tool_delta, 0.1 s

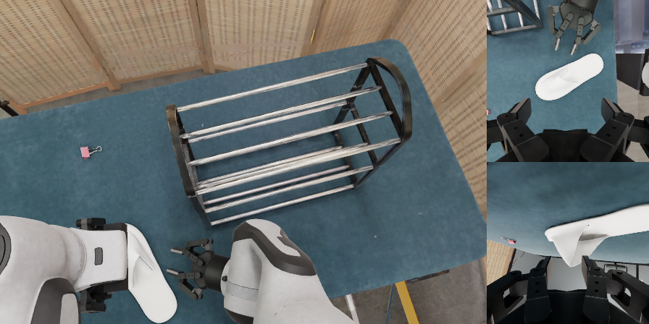R -156 895 53, -85 47 23, -18 15 -97, 37. L -237 670 34, 2 100 3, 11 3 -99, 85. Camera 992, 0 95 32, 100 0 0

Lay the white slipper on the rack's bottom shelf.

R502507517502498500501
